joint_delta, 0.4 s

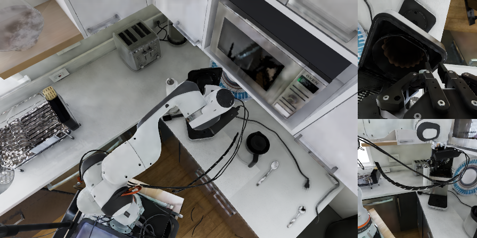R joints -17 -4 -15 -98 19 98 -97, 518 -229 575, 22 24 -94, -87 48 -8, 19. Camera 59 -294 1513, 38 15 -91, 36 -93 0

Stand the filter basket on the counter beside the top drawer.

R493543484525550473338501
